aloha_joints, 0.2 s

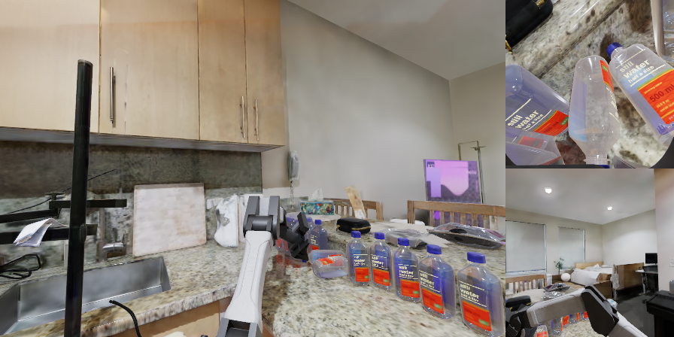R joints 46 142 125 -36 49 76, 491 367 53, 82 -23 -53, -50 -74 -45, 57. Camera -128 -317 376, 48 87 6, 88 -48 -3
[0.804, 2.486, 2.187, -0.620, 0.850, 1.331, 0.78]

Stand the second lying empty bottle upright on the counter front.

[0.796, 2.550, 2.216, -0.615, 0.814, 1.326, 0.78]
